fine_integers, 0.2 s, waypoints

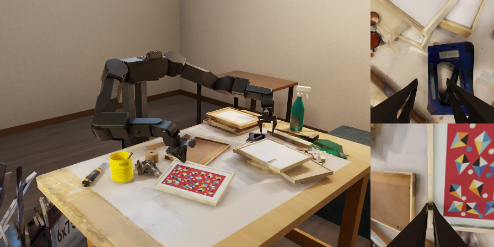R 521 -168 67, 18 36 -92, 34 -90 -29, 9. L 569 416 64, 33 -39 -86, -85 -52 -9, 59. Camera 1662 -1186 806, -70 63 -34, 67 74 0
52144,-16810,6708,-27508,-4392,-3405,886,56943,41574,6390,24785,-14335,7495,5916

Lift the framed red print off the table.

52121,-16809,6686,-27511,-4392,-3390,0,56980,40878,5141,24810,-14294,7316,6102
